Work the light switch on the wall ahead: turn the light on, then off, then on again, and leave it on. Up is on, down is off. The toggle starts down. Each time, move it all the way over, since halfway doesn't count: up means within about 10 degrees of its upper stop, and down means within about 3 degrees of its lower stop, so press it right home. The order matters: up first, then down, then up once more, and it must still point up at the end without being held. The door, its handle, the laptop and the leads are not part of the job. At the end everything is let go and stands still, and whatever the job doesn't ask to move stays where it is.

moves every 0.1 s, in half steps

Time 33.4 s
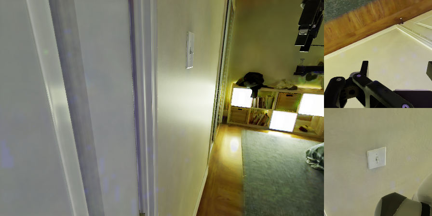C519 R601500374484599495427485433083e677421278

R490500503497508514490
R480502507494518529490
R469502514493524541482
R463504517491528547490
R455502517492528549482
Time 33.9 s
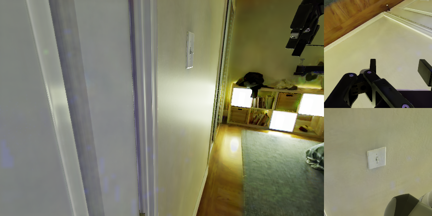C519 R597501377466594494424469444062e678421278

R447502516492528549490
R439500519494528549482
R433502521494526549490
R430502525494526549483
R428506531494528549491
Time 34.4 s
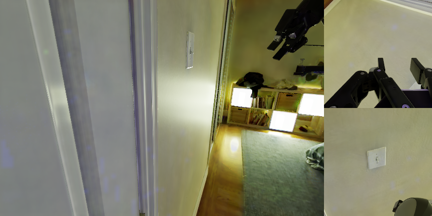C519 R584501381438579498429443460038e679421281

R424508536493528547482
R423510540491528545490
R423512542491528545482
R423512544493528545491
R423512546493530543482
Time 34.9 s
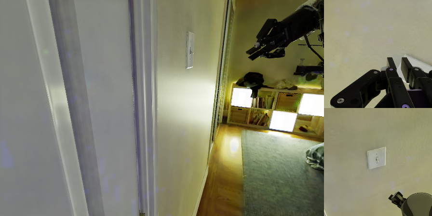C519 R569502387417555506445420477013e675421288

R423510548495530542490
R425506550495530542488
R426502556495530542500
R430500555495530542500
R432498553495526542500
